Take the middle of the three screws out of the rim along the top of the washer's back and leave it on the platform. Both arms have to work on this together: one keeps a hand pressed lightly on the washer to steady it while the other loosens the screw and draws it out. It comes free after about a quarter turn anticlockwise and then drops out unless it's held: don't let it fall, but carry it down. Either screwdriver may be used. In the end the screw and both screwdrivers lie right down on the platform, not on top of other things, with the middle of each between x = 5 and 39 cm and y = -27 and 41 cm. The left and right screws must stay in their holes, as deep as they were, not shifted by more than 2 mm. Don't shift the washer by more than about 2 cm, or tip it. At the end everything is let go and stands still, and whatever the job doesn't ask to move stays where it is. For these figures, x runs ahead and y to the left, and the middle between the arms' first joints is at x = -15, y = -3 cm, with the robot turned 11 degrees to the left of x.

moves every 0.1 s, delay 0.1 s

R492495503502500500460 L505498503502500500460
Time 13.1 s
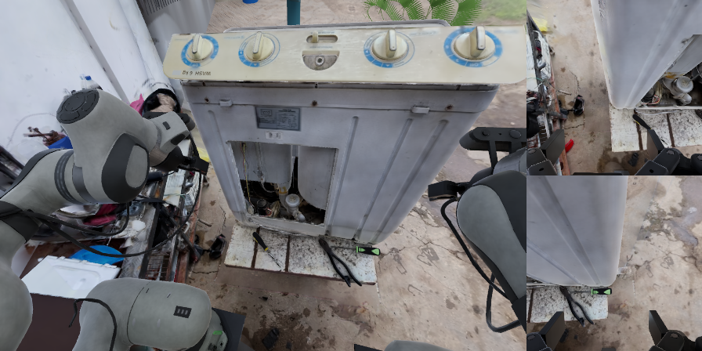C549 R596619325510589545598499481089e551573182 L435621363511589544597499477088e419571214

R483491505504500499460 L509496507504500499460
R473486508506500499460 L515494511507499498460
R471485508507500499460 L517494513509499498460
R471484510507500499462 L519493514511500498460
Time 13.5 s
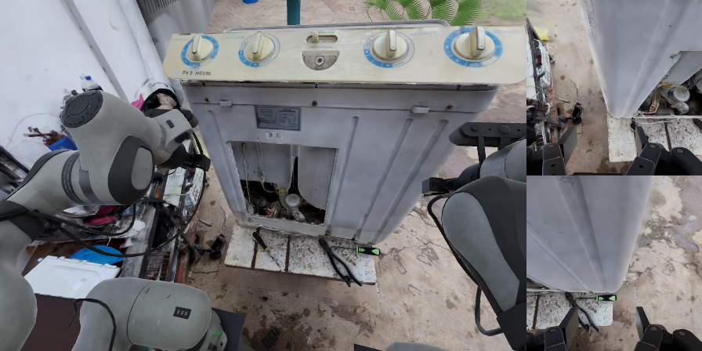C549 R587614328511585552598499481054e551576179 L440619367513585552597499477057e418571214

R470485509507501499472 L518494514511500498460
R470485509508501499483 L516494515512499498460
R471484509508500498493 L515495515513499498462
R471485509508500498500 L512497513511499498471
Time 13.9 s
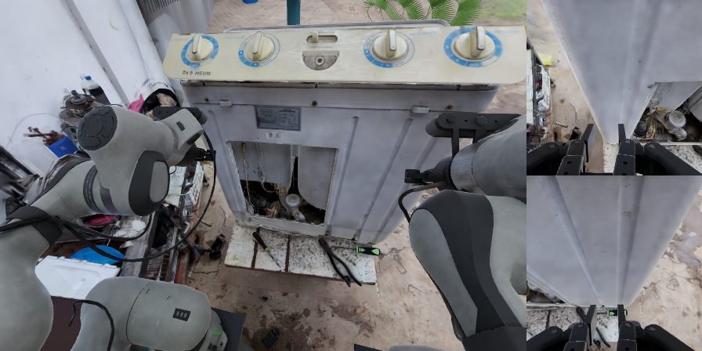C549 R576608332513579559598498481026e551579177 L446616372515576564597500478024e418571214

R470485510508501499500 L509499510509500498480
R470484510509501499500 L506498509505500499490
R471485510509500499500 L505499510
R471485510509500499500 L503500508
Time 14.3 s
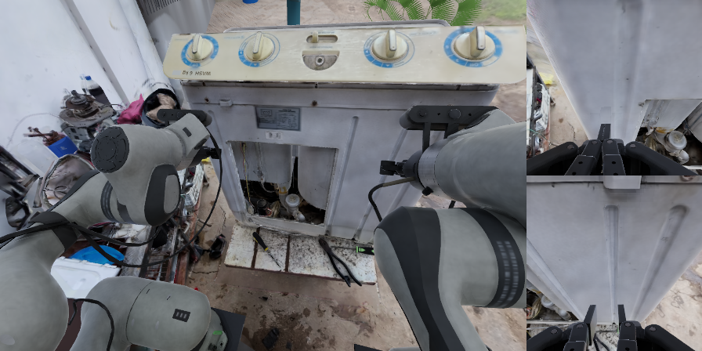C549 R564601336515571568598498480026e550582175 L450615376516568571598500478000e418570215

R471485510509500499500 L502498507
R471484510509500498500 L501499504
R471484510510500498500 L501500504
R471484510511501498500 L501500503
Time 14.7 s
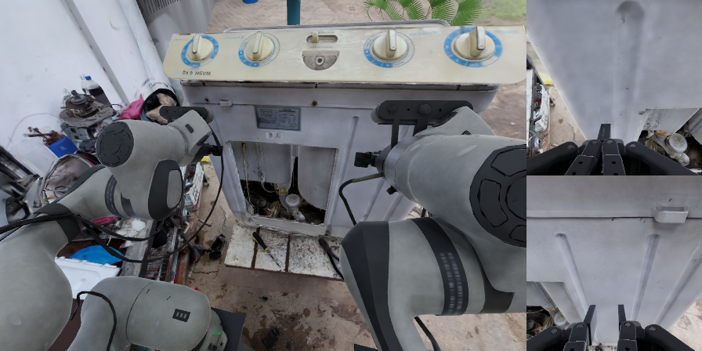C549 R551594341517560578598498480026e548583175 L450615379516568571598500478000e419567218

R471485511511501498500 L501500503
R473485511511501498500 L501499502
R474483512512501498500 L501500502
R473483513513500498500 L501500502
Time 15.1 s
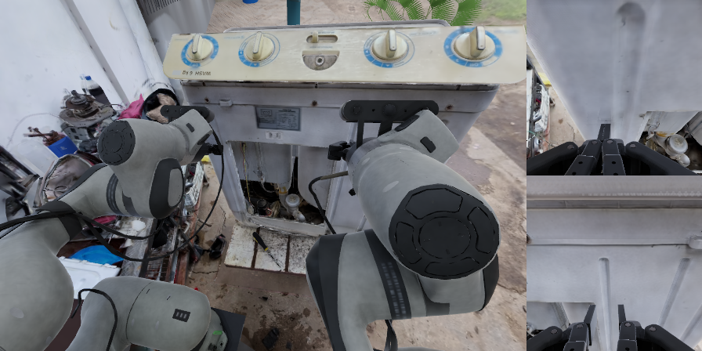C549 R541588344519547586598499480026e543585175 L450615379516568571598500478000e419566219

R472484514514501497500 L501500502
R473484514516501497500 L501499503
R475485514516501497500 L501499502
R486491509511501498500 L501499502
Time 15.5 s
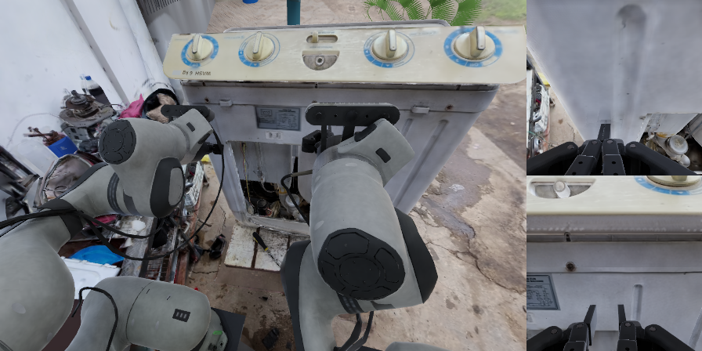C549 R529581350520528594598499479026e533587178 L451615380516568571598500478000e419566219

R489493507510501499500
R487491506511500499500 L501500501
R487492507512500498500
R495496506507501498500
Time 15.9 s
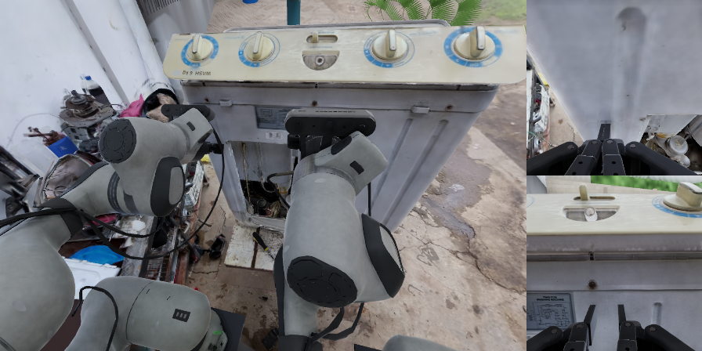C549 R523577353521512597598499479026e524592180 L451615380516568571598500478000e419565220

R496496505505500499500 L501500501
R494496505503500500500
R494497506504500500500 L500500501
R496496507504501500500
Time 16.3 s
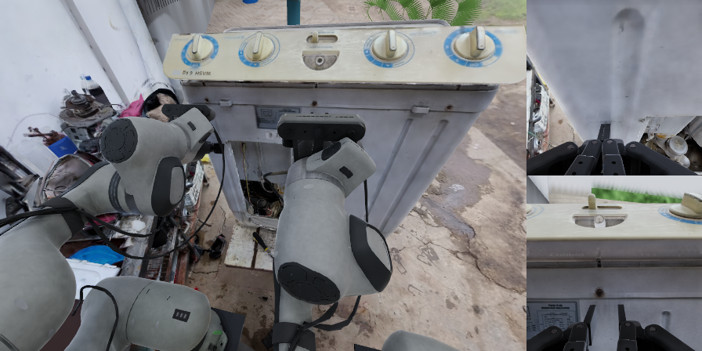C549 R521576355521505598598499479026e518595183 L451615381516568571598500478000e419565220

R496496506504500499500
R496497505503500499500 L500500501
R497497504
R498498502
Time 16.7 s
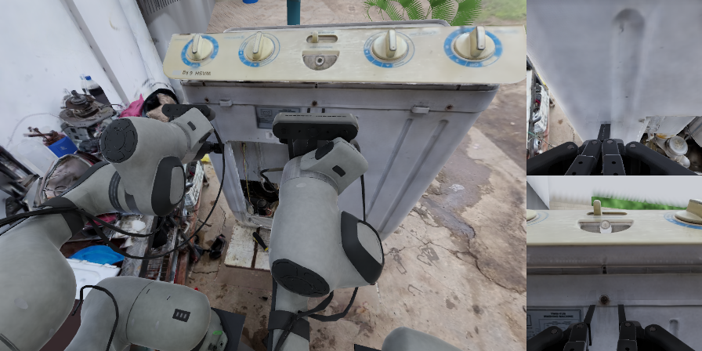C549 R520575357522501598598499478026e514596186 L451615381516568571598500478000e419565220

L500500502
L500500502
L500500502
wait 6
R501500503501500500492
R501499506501500500492
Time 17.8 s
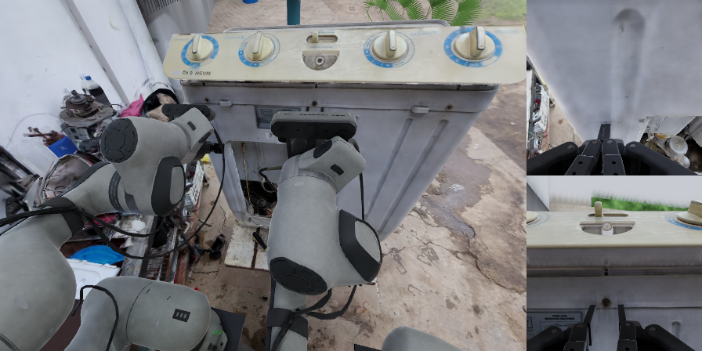C549 R520574358522500598598499478024e513596187 L451615381516568571598500478000e419565220

R501498507501500500494
R501498509
R500499508
R500500508
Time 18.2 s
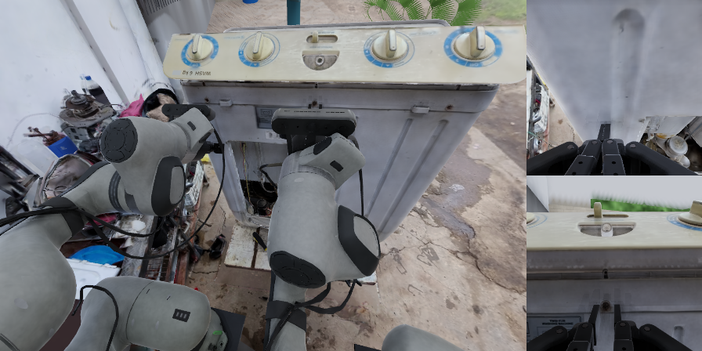C549 R520574360522500598598500478018e511595189 L451615381516568571598500478000e419565220

R500499508
R500499508
R501500508
R501501507
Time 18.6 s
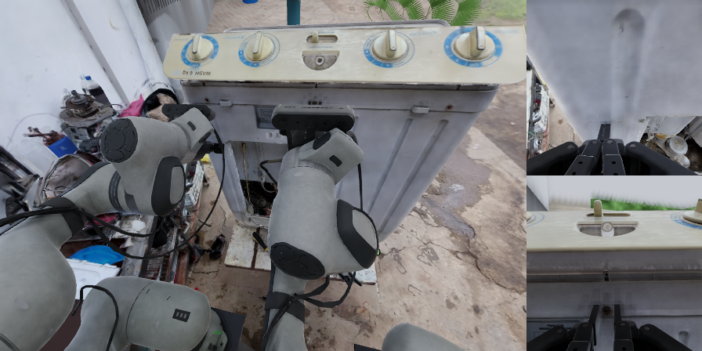C549 R520574363522500598598500478018e510593192 L451615381516568571598500478000e419565220

R501501507
R500501505
R500501505
R500501504
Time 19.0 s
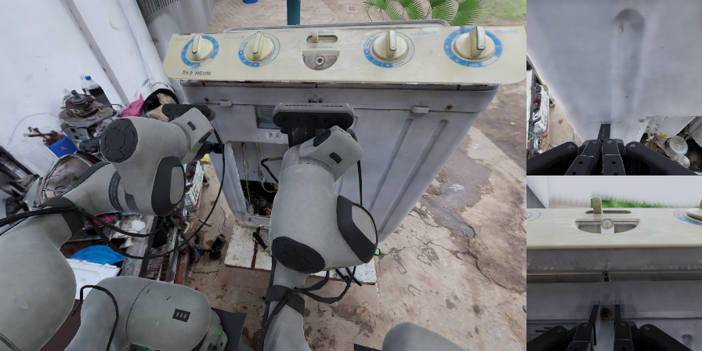C549 R520574365522500598598500478018e509592194 L451615381516568571598500478000e419565220

R500501504
R500501504
R500501504
R501501504
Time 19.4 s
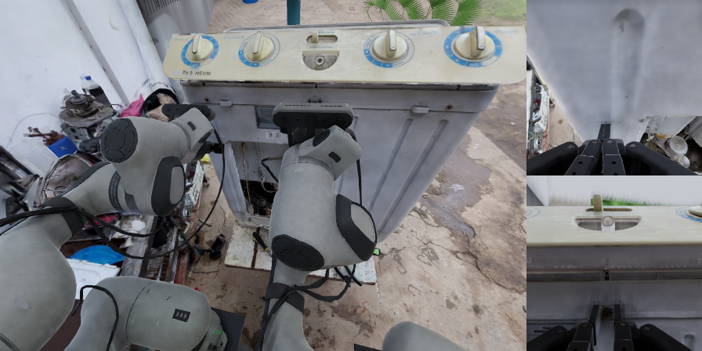C549 R521575365522500598598499478018e508592195 L451615381516568571598500478000e419565220

R501501504
R500500500
hold
hold
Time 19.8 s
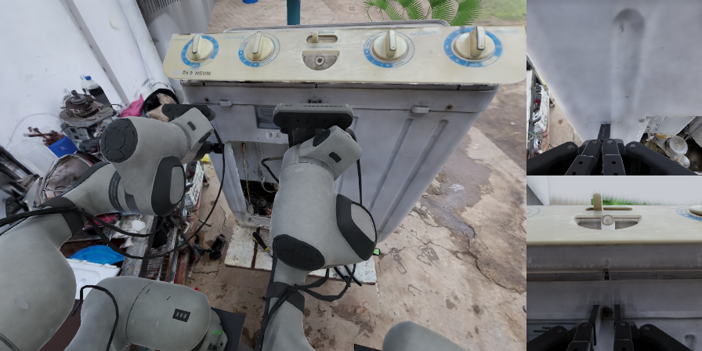C549 R521575366522500598598500478018e508592195 L451615381516568571598500478000e419565220

hold
R500500501500500500482
R500500501500500500482
R501500501500500500485
R501500501500500500492
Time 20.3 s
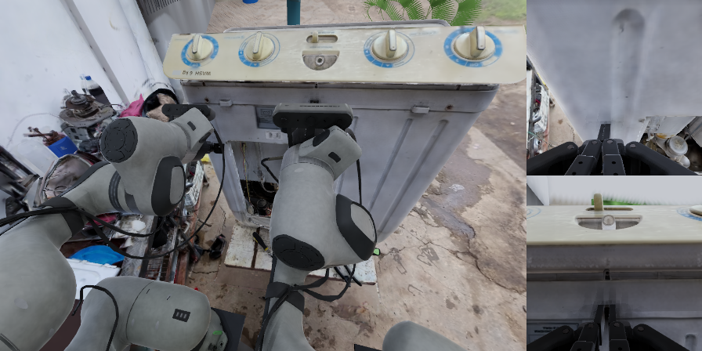C549 R520575366522500598598500478009e508592195 L451615381516568571598500478000e419565220

R501500501500500500492
R501500501500500500492
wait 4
R501500501497500489492
R501500501495500478492
R501500501493501467492
R501500501492501461492
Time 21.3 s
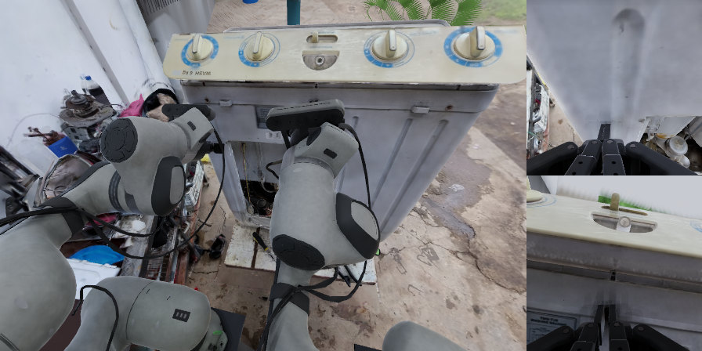C549 R520575366521499598595476479009e508591195 L451615381516568571598500478000e419565220

R501500501491501458492
R500500500500500500492
R500500500500500500492
R500500500496500475492
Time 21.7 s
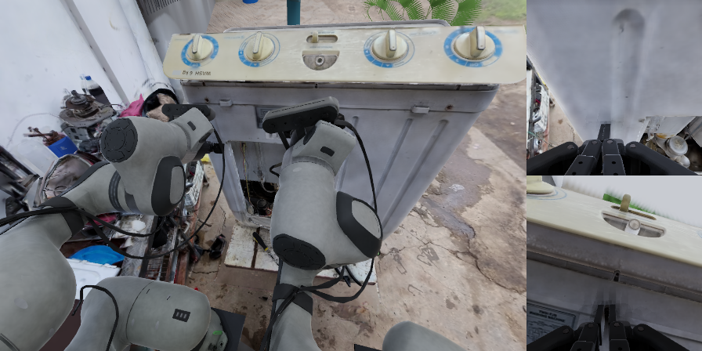C549 R520575366521500598592466480009e509591195 L451615381516568571598500478000e419565220

R500500500499500492492
hold
hold
hold
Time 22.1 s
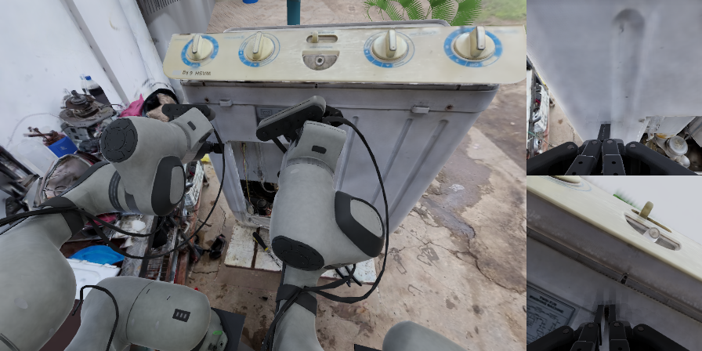C549 R521575366521499598586453481009e508592195 L451615381516568571598500478000e419565220

R500500500498500494492
R500500499497500488492
R500500499496501483492
R499500499496501481492
R499500499495501474492
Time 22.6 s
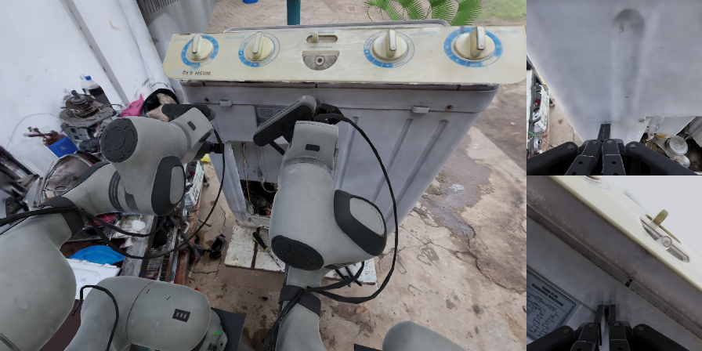C549 R521575365522499598573434483009e508591195 L451615381516568571598500478000e419565220

R499500499493500468492
R499500499492500464492
R499500499491500461492
R499500499491500460492
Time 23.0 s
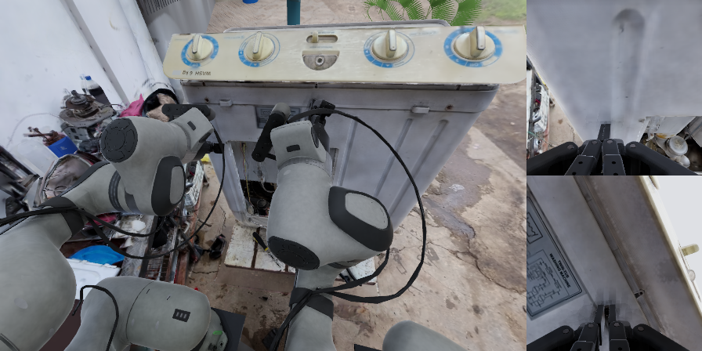C549 R521575365522499598528404493009e508592195 L451615381516568571598500478000e419565220

R499501500491500460492
R499501500491501460492
R500501501491501460492
R500501502492500464492
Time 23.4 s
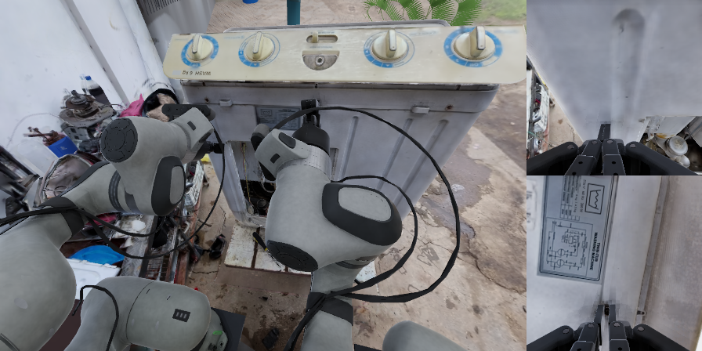C549 R521575365522499598476403504009e509591194 L451615381516568571598500478000e419565220

R500501502493500469492
R500501502496500483492
R500501502499500496492
R500501502
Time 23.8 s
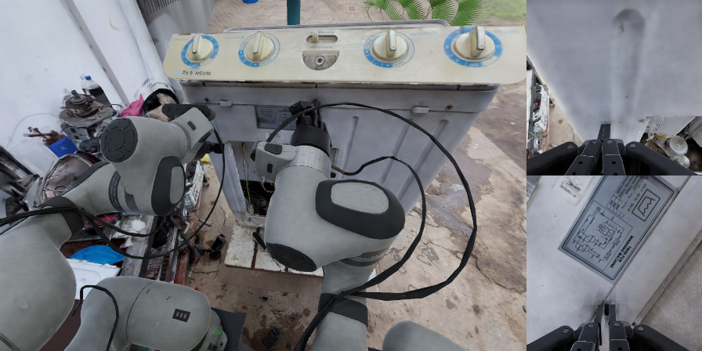C549 R520575365522499598445418511009e509590194 L451615381516568571598500478000e419565220

R500502502
R500502502
R500501502
R500501502
R500501502
R499502499
R498502495
R497502490
R496502485
R495502480
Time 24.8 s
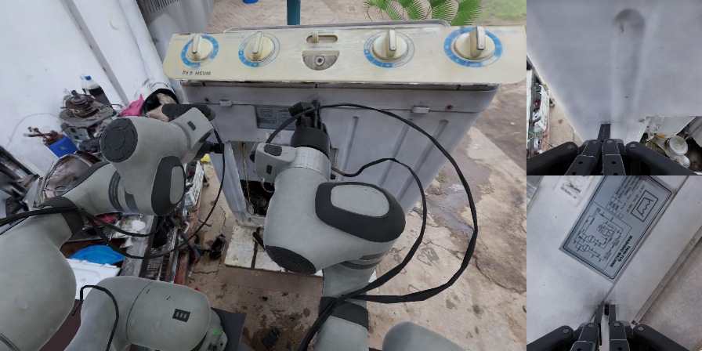C549 R519575362521499598445417511009e512590191 L451615381516568571598500478000e419565220

R497499479
R497505482497502502492
R498511485493503505492
R497519488488504508492
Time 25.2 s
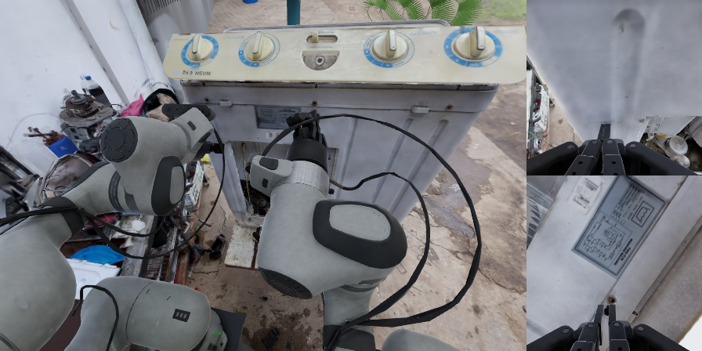C549 R518578356524504597448416516009e524587184 L451615381516568571598500478000e419565220

R497522488485504510492
R498528489484505510492e548466502
R498530490484505510492
R498533492486504509492 L499500498
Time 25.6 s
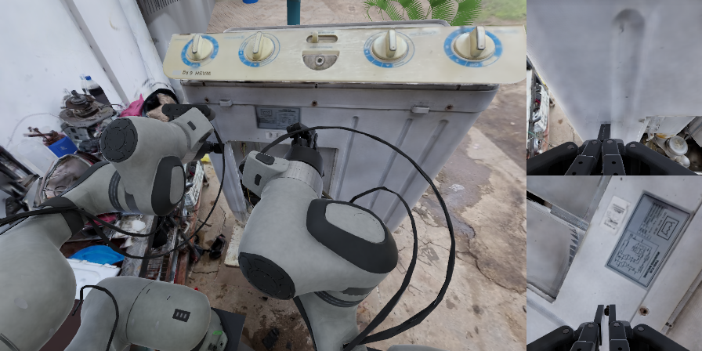C549 R518589351528528592463415537009e540575183 L451615381516568571598500478000e419565220

R498533493487504509492 L498500495499500500500
R498534494489504508492 L496500489497500500500
R498534494489503508492 L494499484495500501500
R498533495490503507492 L492497484494500501500
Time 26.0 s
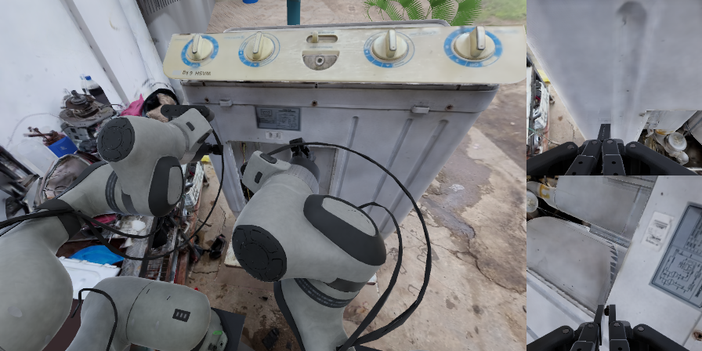C549 R517604349528546584476419553009e547568188 L450615377516571569598499478000e419567218

R499534495490503507492 L491497486493500502500
R498534496490503507492 L490497487493500502500
R498534496490502507492 L490496487493500502500
R499534496491502506492 L488495488494500502500
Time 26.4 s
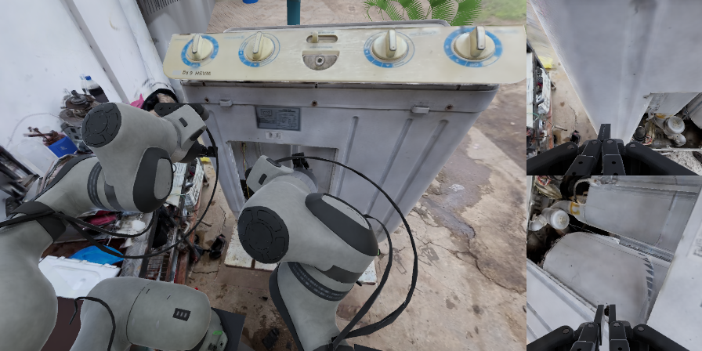C549 R517618348526561575487425565009e550562193 L446614372514578562598500479000e419570215

R498534496492503506492 L487495489494500501500
R498534497492503506492 L488496492496500501500
R498534498492502506492 L490497493
R498534499492502506492 L492498494
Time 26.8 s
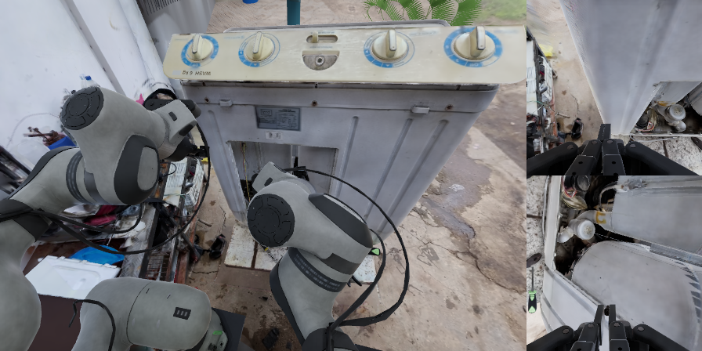C549 R517633347524572566496433574009e551557201 L442612369513581557598500479000e419571214

R499534499492502506492 L493498495499500500500
R498534499492502506492 L496499497
R498533499493502506492 L498500499
R499534499493502505492
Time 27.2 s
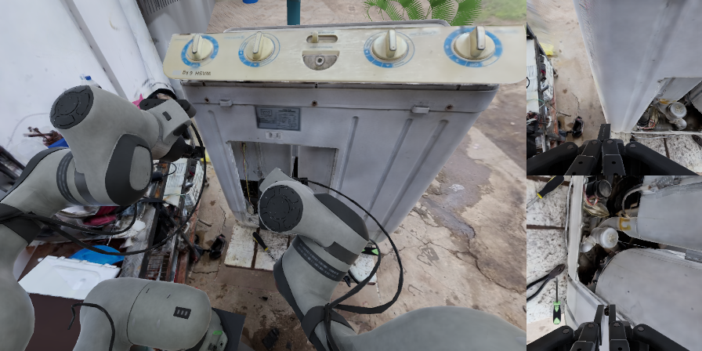C549 R517647346519580556504442581009e551552211 L440612368513581557598499479000e419573213

R499534499493502505492
R498534500493502505492
R498534500493502506492
R498534500493502505492
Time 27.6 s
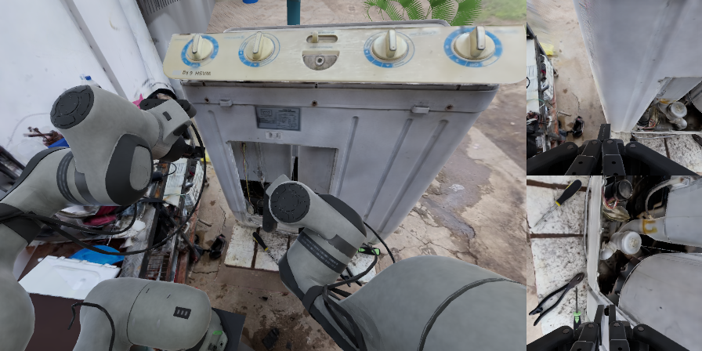C549 R517660346516586548510450586009e550549221 L440612368513582556598499479000e419572213

R498534500493502505492
R498533500494502505492
R498533501494502505492
R499534501494502504492
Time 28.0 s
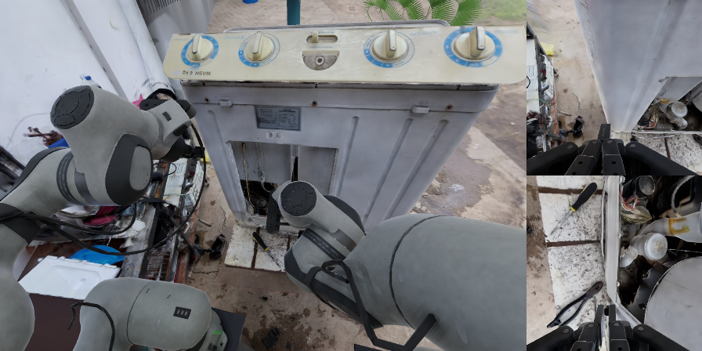C549 R517674345510592538517461590009e550546236 L440612368513582556598499479000e419572213

R498534502495501504492
R498533502
R499534501
R499534501
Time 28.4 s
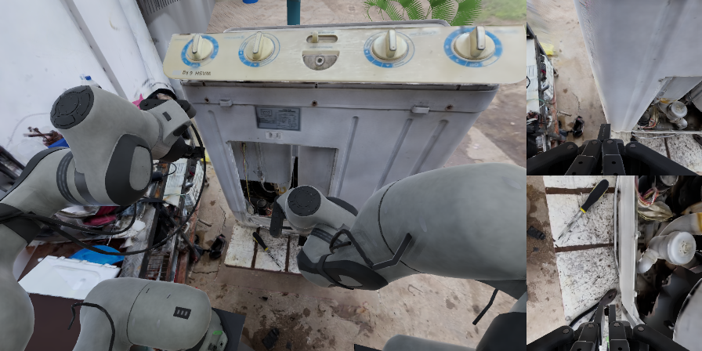C549 R517688345507594532520467592009e554547255 L440612368513582556598499479000e419573213

R499534504
R499536504e525519557
R499537504
R499534503
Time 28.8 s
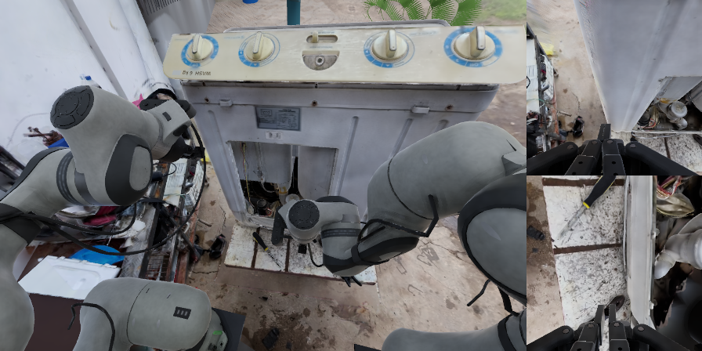C549 R517704345506595532521468592009e565553278 L440612368513582556598499479000e419573213

R499532504
R500534503
R499535503
R499534503
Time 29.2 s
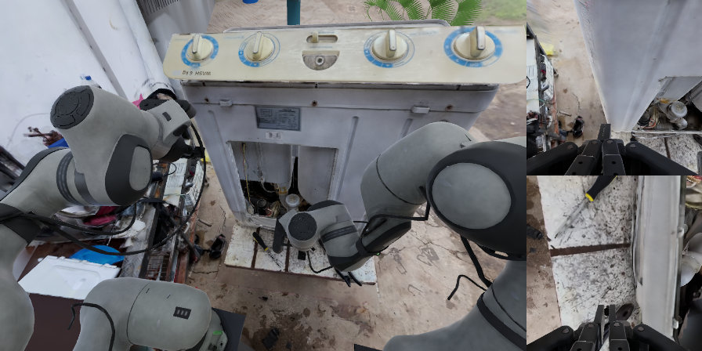C549 R517716346507594532521467592009e568562292 L440612368513582556598499479000e419573213

R499534504
R500534504
R499534503
R499532503e494525521
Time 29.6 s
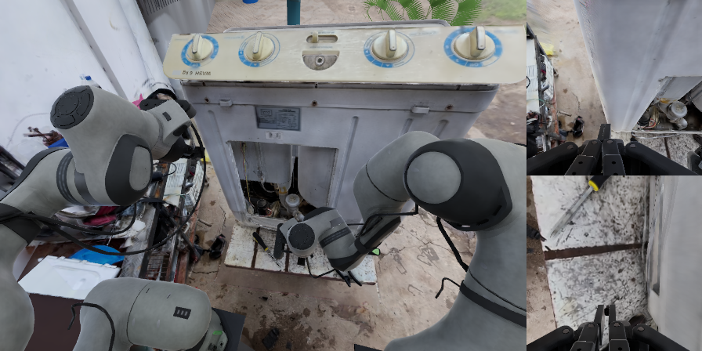C549 R517732346507594532521467592009e570574304 L440612368513582556598499479000e419573213

R499526504e493521516
R499520504
R498510502
R500509501
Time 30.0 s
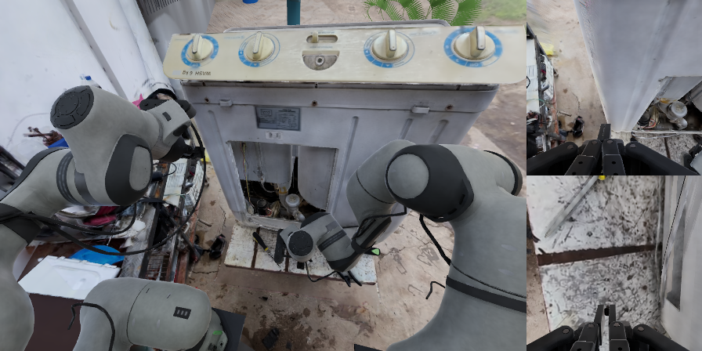C549 R517741347507594532521467592009e569581310 L440612368513582556598499479000e419573213

R499509502
R500512502
R499510502
R499507502
